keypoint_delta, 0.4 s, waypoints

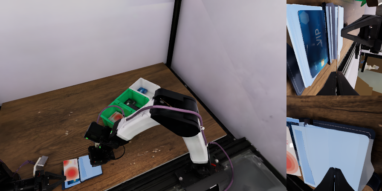R -212 686 253, -53 82 -22, 75 57 33, 0. L -313 659 186, 85 40 35, 38 -92 12, 0. Camera 707, 0 72 70, 100 0 0

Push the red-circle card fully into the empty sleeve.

R502502500505503498506503498 L502501498498502501502494502
